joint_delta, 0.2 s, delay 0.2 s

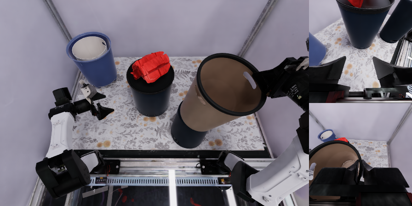R joints -32 65 128 -81 -45 -6, 179 -281 507, 94 25 -22, 23 -97 -12, 12. L joints 23 64 47 -37 72 51, 270 260 196, 54 -80 -27, -83 -56 2, 91. Camera -123 13 858, 51 2 -86, 1 -100 -2

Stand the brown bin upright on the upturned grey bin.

R744511511529778572488 L500500500500500500499
